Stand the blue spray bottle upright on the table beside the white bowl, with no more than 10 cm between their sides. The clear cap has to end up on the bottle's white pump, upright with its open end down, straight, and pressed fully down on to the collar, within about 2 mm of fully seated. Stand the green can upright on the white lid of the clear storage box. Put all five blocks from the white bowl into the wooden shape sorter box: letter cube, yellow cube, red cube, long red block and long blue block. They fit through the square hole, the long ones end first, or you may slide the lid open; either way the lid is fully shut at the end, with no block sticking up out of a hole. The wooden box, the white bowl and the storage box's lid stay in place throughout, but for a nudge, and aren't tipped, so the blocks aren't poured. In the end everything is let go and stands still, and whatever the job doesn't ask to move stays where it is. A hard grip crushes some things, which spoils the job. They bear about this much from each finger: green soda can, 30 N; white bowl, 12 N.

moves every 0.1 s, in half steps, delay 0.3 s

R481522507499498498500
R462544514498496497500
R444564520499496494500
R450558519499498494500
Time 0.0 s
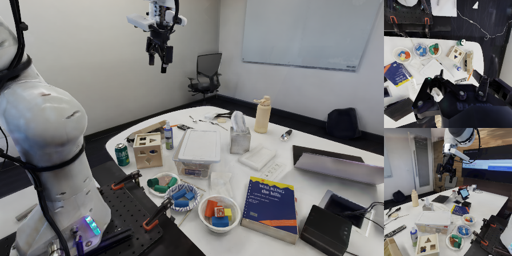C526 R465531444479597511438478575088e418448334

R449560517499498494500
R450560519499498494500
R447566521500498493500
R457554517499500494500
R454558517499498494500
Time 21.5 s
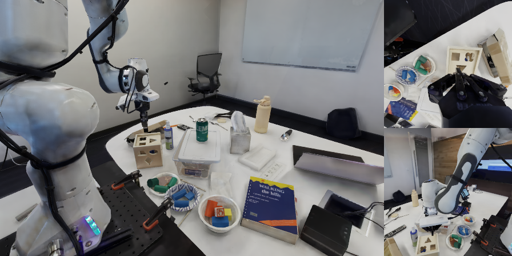C526 R439609464498600499480500598000e434462382

R484506501501506497500
R490504499501504497500
R496504500
hold
R502502503
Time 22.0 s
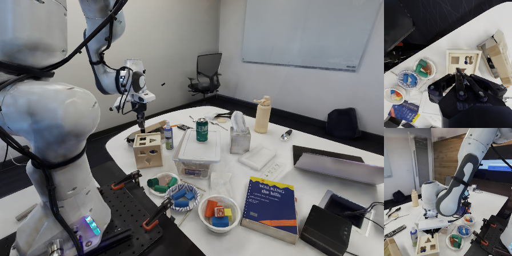C526 R435610464498600499483500599000e432462383

R502502503
R502502503
R502502503
hold
hold
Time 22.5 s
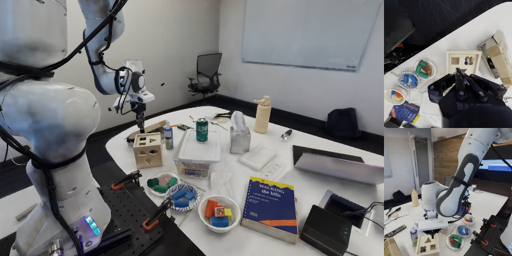C526 R435610464498600499484500599000e432462383

hold
hold
hold
hold
hold
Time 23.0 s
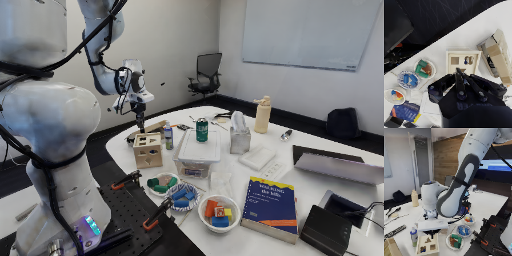C526 R435610464499600500485500599000e432462383

R493532500
R486560499
R481582500
R482590502
R486586504
R494576509
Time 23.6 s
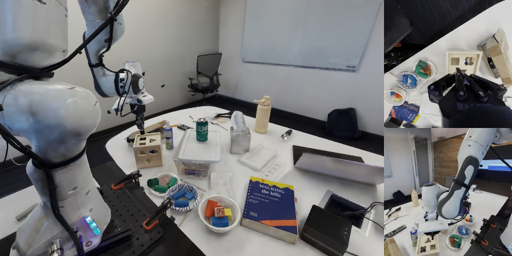C526 R434613463500600500485500599000e432464385

R499568514
R503548517
R503532517
R529518520
R554510519
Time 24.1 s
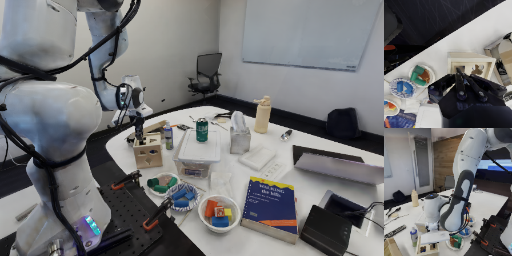C526 R432627462499600500484500599000e432470393

R576506521
R588506521
R564480517
R535456511
R481458512
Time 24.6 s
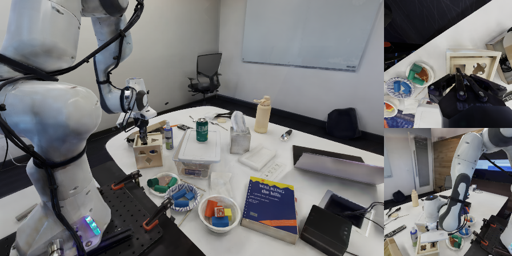C526 R438630463500600501486500599000e433473395

R438464510
R438474505
R424484502
R417488499
R438490498
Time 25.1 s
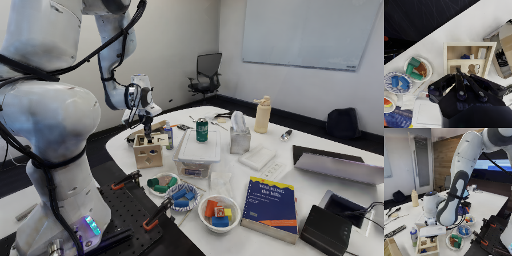C526 R440626466500600502485498599000e435472394

R457500496
R482512494
R499522494496504500500
R503534493
R503532498
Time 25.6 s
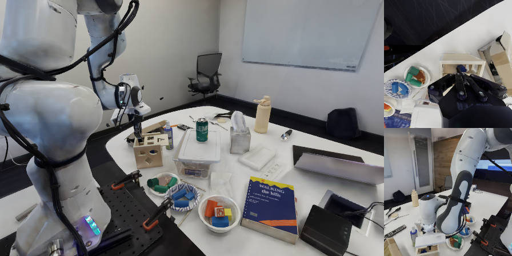C526 R428626467500600502484498599000e430472395

R504526502
R522516510
R539508514
R548506517
R540504515
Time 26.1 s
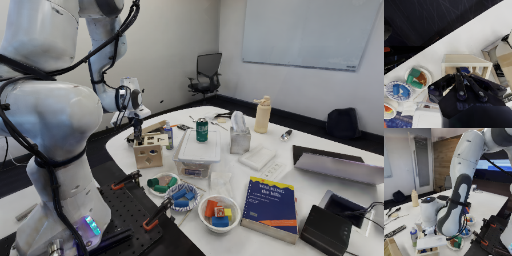C526 R429629465500600500485500599000e430473396

R536506513
R533506512
R532506511
R532506511
R531506512
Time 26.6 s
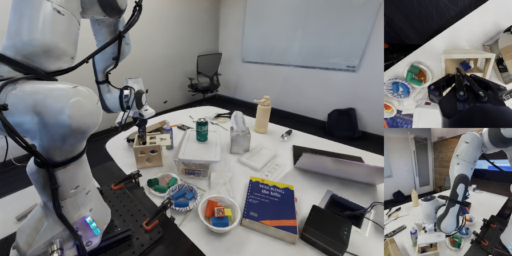C526 R434630466501600501487499599000e432474397

R530506510
R528506511
R525506510
R520506509
R514506508
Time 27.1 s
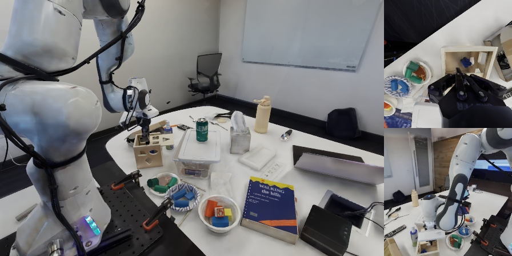C526 R439630467501600501487499599000e434474397

R510506508
R509506506
R506504506
R502504503
hold
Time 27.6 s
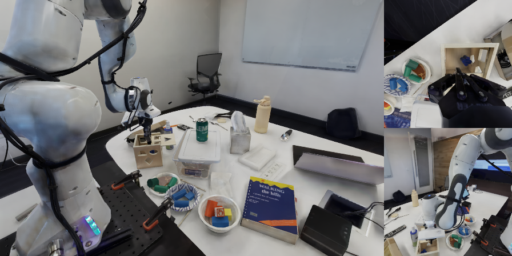C526 R441630467501600501486499599000e435475397

R494500501
R493498500
R494498499
R495498496
R496498498
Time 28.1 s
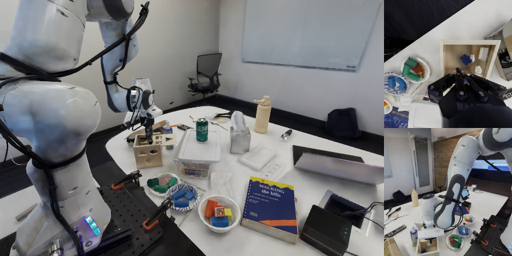C526 R442631468501600500485500599000e436476397

R498498497
hold
hold
hold
R493450497
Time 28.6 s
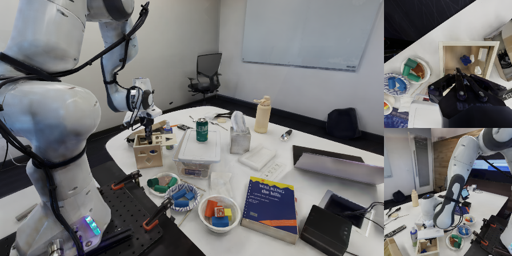C526 R442631468500600500485500599000e436476397

R487402498
R506366522500500500540
R528344542500500500540
R548368555502500499540
R559404565502500499539
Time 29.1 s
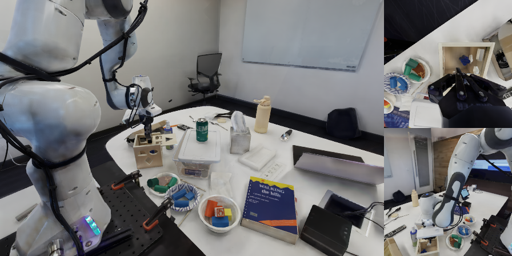C526 R441628469500600500485500599000e436474396

R556438569500500500530
R541470555498500501520
R540490565498500501511
R542506575
R546514587
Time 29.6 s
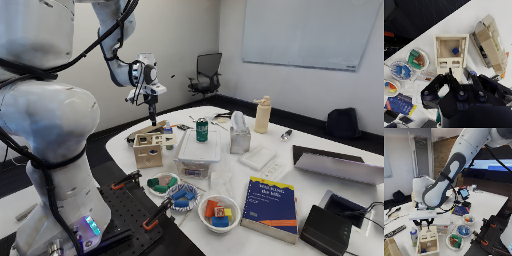C526 R449605479500600500485500599046e436467388

R542518580
R541520574
R536518567
R533516562
R531512554
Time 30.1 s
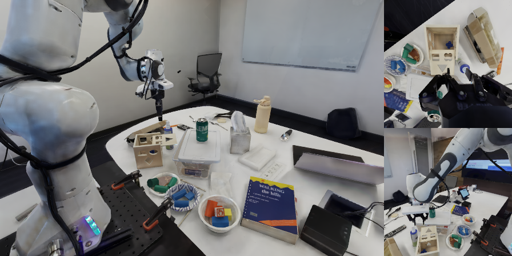C526 R456603490499600500485500599052e439471393

R527512547
R524510539
R521510534
R521510530
R521510530
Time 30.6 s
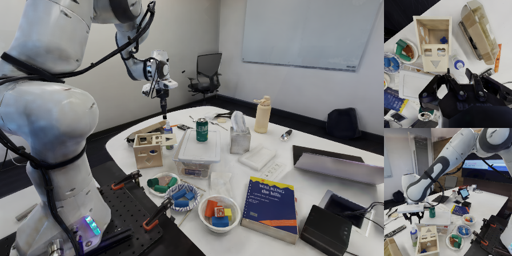C526 R460604498499600500485500599052e441477398

R519510528
R519508523
R516508518
R513508513
R511506510
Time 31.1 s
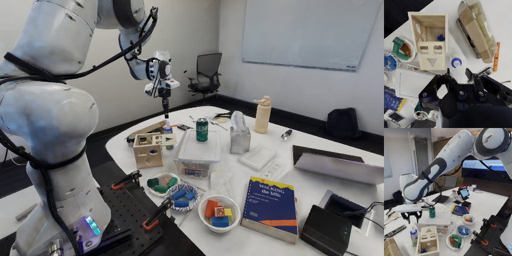C526 R462605502499600500485500599052e442480400

R510506508
R507506507
R504504507
R500502504
hold
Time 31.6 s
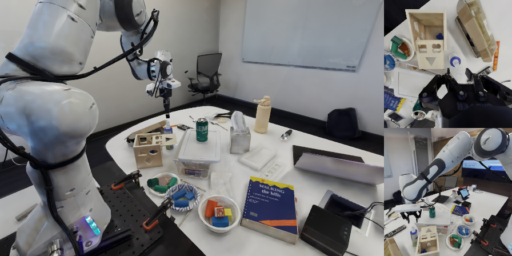C526 R463605503499600500485500599052e443482401

hold
hold
hold
hold
hold
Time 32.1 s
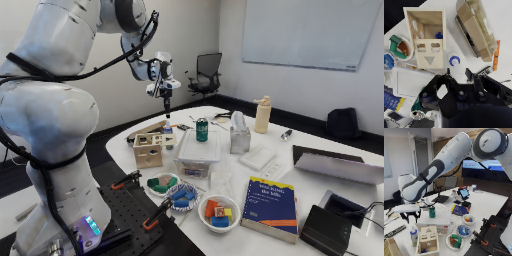C526 R463606504499600500485500599052e442483402

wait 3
R494526499
R491552501
R491554501
R493562504
R499560510
R501554513505502497500
R502540515505502497500
R502534515505502497500
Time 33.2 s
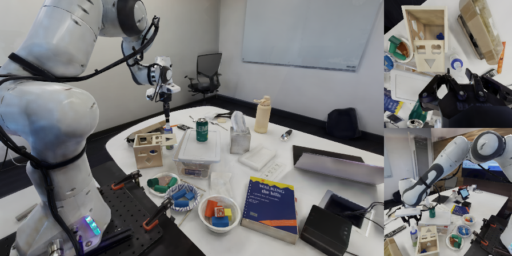C526 R462613502499600497484502599052e442486404

R502530515505502497500
R502528515505502497500
R504528514505502497500
R504526514
R504526514
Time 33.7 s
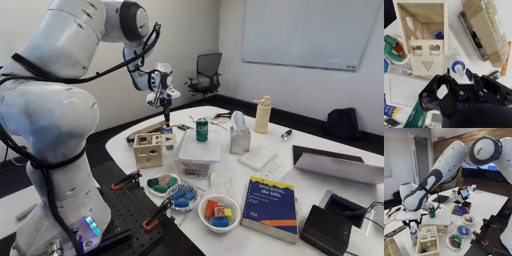C526 R462619502499600497485502599052e443489406

R504526514
R502522515
R502516515
R502510515
R504508514
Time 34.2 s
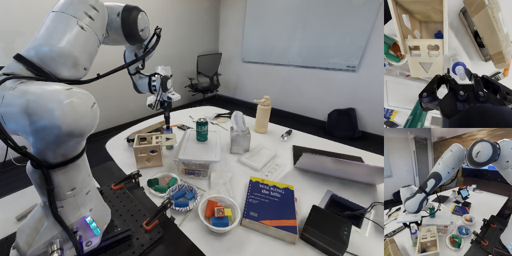C526 R462623502499600497485502599052e443491407

R504506514
R504506510
R501506506
R502504503
hold
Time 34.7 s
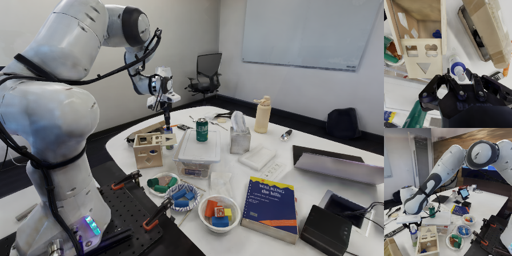C526 R462624503499600499485501599052e443492407

hold
hold
hold
hold
hold
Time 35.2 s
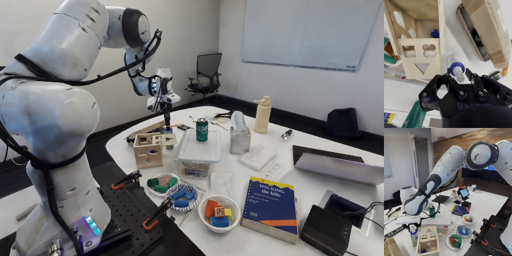C526 R462625504500600500486500599052e443493408

R501498497500498500460
R499498498500498500460
R499498498500500500460
R499498498501500502461
R499498498501500502471
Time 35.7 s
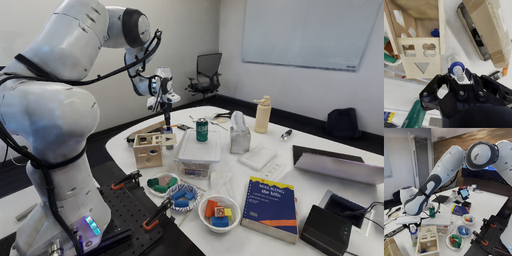C526 R463625504501600500485500599044e443493408

R499498498501500502472
R499498498501500502472
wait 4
R498450497
R498402497
R495356496
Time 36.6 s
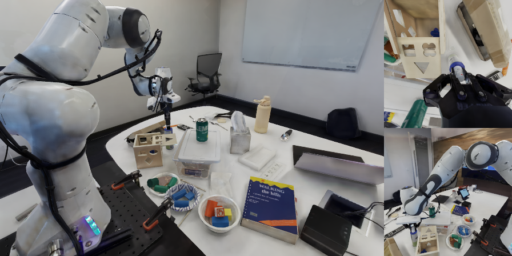C526 R463625504501600500485500599028e443492408

R493324488
R488360481495498503490
R485360476495498503490
R485364476493498504490
R494358459494494506490
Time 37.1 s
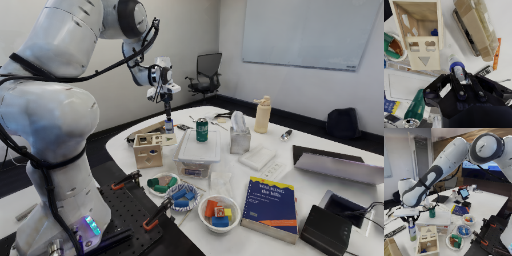C526 R464609507502600502486498599028e442485404

R502350442496488505490
R511384418496482505490
R515422399496476505490
R517456386494474506490
R507478404495480508490
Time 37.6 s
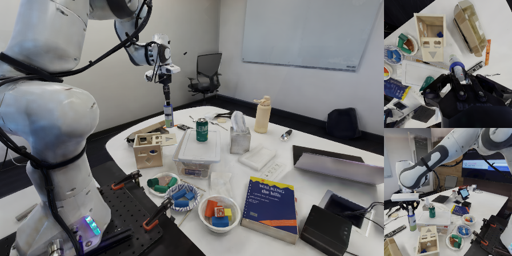C526 R466585504503600502483499598028e440474395

R507488409499480506490
R509490412501476506490
R512492406503474505490
R510488421503478505490
R514486419502478503490
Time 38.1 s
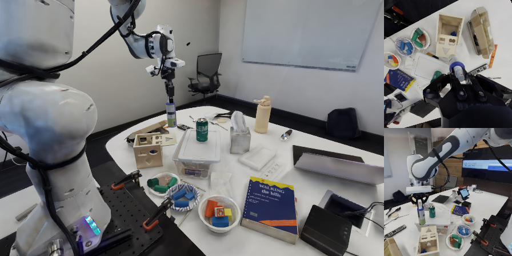C526 R471579488502600499470502595028e440464383

R513486417502476503490
R516486411503474505490
R513486426503480505490
R516486422505478504490
R517486421504476502490
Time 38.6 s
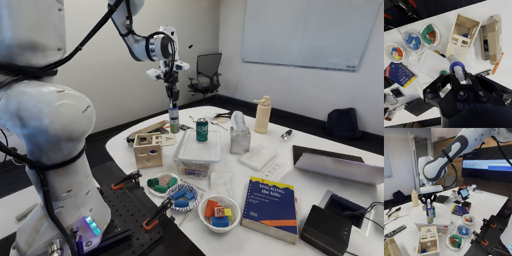C526 R476580473502600498456502590028e439459375

R521486412504474502490
R517484428504480502490
R519484425504480502490
R521486424504478502490
R525488414505476504490
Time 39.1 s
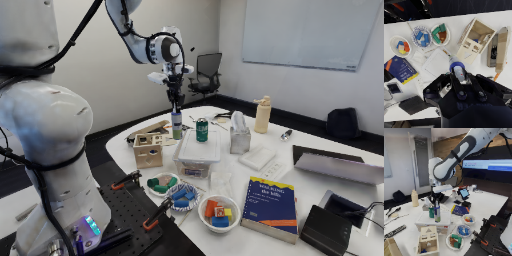C526 R481581458501600498444502583028e438455366

R521488431507480503490
R522488428506480501490
R523488427506478501490
R525488419506476501490
R523486434506482501490
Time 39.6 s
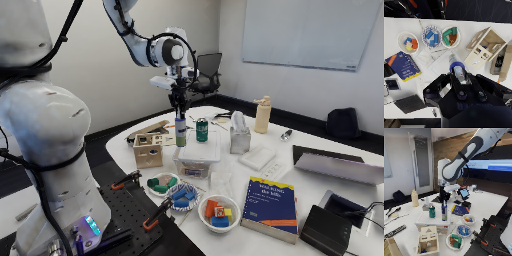C526 R486582444501600498434502575028e437452359

R524486432506482501490
R524488429506480501490
R529490421506476501490
R524490436506480501490
R526490432506480501490
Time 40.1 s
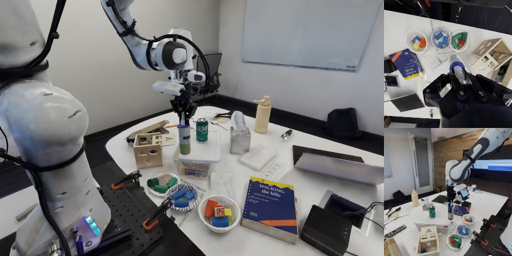C526 R491583430501600498425502566028e435450352

R528490431506480501490
R532492422506478501490
R527490437504482500490
R530492435506482499490
R531492432506480499490
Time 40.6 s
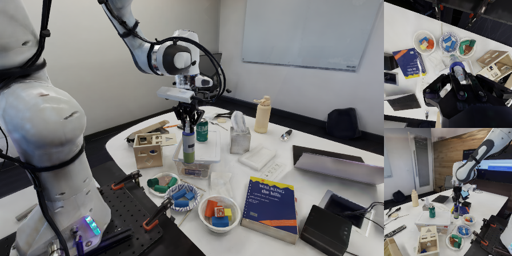C526 R496585417500600498418501557028e433449347

R536496421505476497490
R532492433503480498490
R535494431503480498490
R536494429502478496490
R542496420502476496490
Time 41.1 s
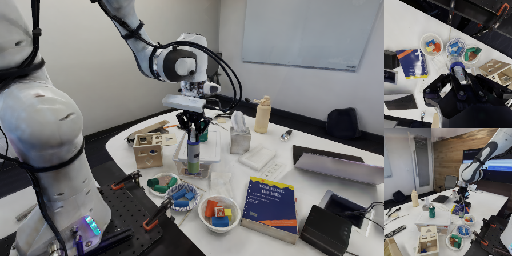C526 R501588402499600499411499546028e433449342

R536494433502480496490
R539494429502480496490
R539496427502478496490
R543498417502476496490
R538496432502480496490
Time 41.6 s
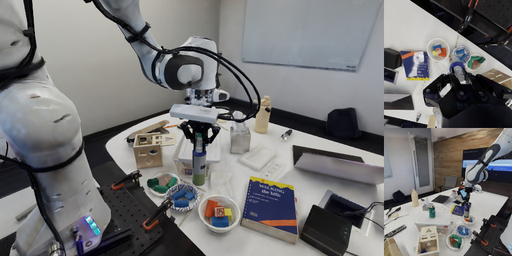C526 R506590388498600499406499535028e433448339

R540496428502480496490
R541498426502478496490
R545502416501476494490
R542500430501482494490
R544502426500480496490
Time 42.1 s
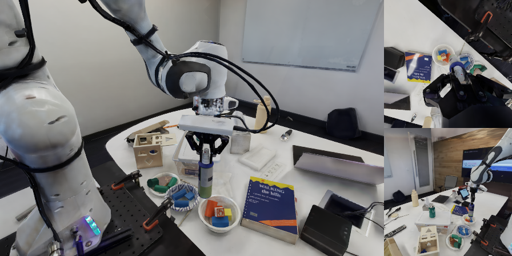C526 R511592375498600499403498524028e434449337

R545506423500478496490
R551510415500476496490
R547508427498482497490
R549510423499482498490
R552510421499480498490
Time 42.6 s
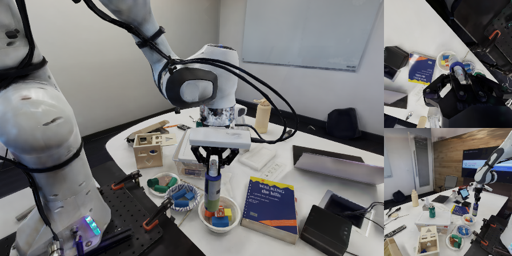C526 R515594362499600501401499512028e435449335

R561512411499478498490
R556510426499482498490
R556524431499484498490
R555538433499486498490
R557550428499486498490
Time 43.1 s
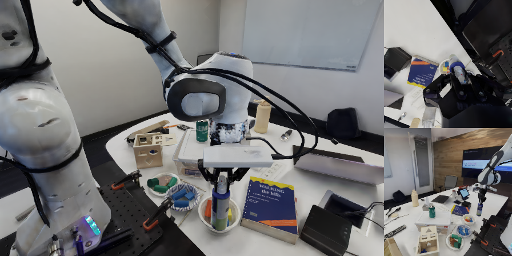C526 R520597348499600501400499500028e439450335

R551544438496488498490
R549556446496490498490
R545566458496494498490
R541570468498494497490
R540564473
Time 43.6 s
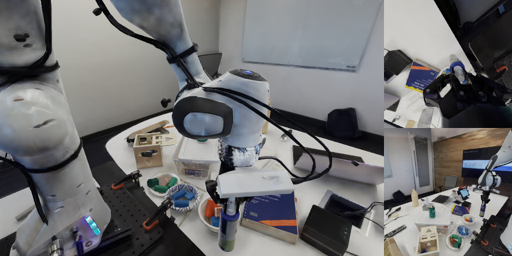C526 R524604337499600501400499492028e449452340

R538558481
R537548487
R535540492
R533528496
R531522497
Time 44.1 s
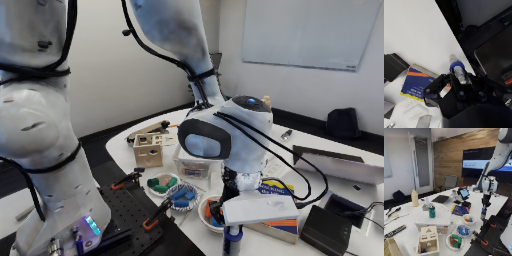C526 R525615332499600500401499490028e461458346

R532518499
R531516500
R531518500
R531518500
R529518498
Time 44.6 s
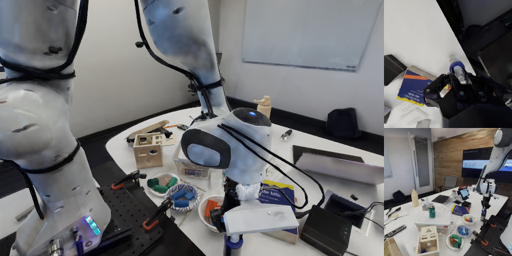C526 R526621331499600499401499489028e467461348

R528512499
R528508499
R529502501
R529500501
R529498501
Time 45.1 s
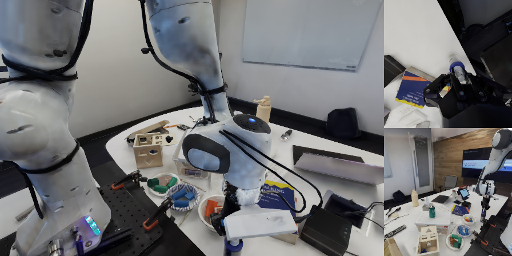C526 R526624331499600499401499489028e470463348

R526498500
R523500500
R514500501
R507502500
hold
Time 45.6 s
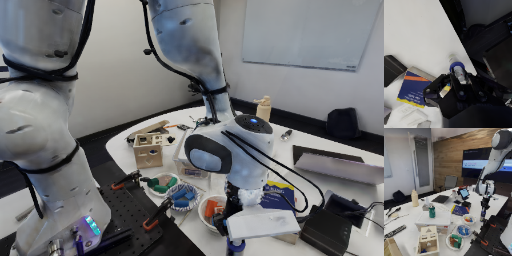C526 R528624331500600500401500489028e471464348

hold
hold
hold
hold
hold
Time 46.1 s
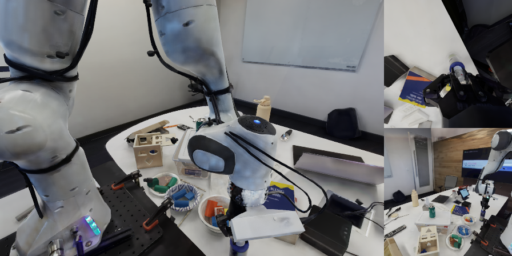C526 R530624331501600500401501489028e472465348

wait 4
R497498502501500502526
R497498502501500502526
R497498502501500502526
R497498502501500502518
R498498501501500502508
hold
hold
